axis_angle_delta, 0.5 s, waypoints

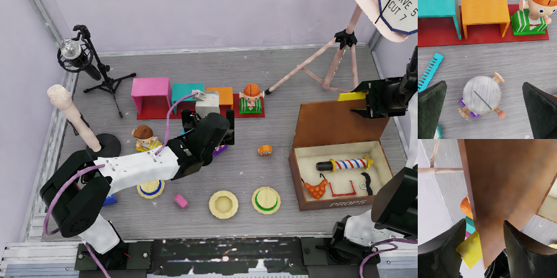R 338 -354 235, 52 12 -84, -84 -6 -53, 43. L 333 27 144, 89 -14 -43, -12 -99 8, 86. Camera -167 13 957, 49 3 -87, -2 -100 -4

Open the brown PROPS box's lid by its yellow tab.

right position: -0.1 0.0 -0.1; rotation: 0.13 0.90 0.42 0.3; gripper: 4.2
left position: 0.0 -0.1 -1.7; rotation: 0.81 0.59 0.01 2.3; gripper: 8.7
